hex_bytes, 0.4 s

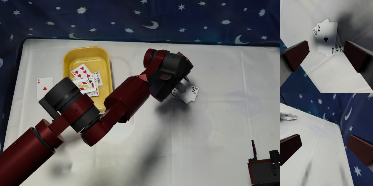R 409 1087 271, 2 35 94, 95 -29 9, 92. L 136 1130 481, 37 92 11, -66 34 -67, 68. Camera 1186, 0 93 38, 100 0 0

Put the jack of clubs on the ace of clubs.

80080080080080080000C51DA6B4F27837C058A453
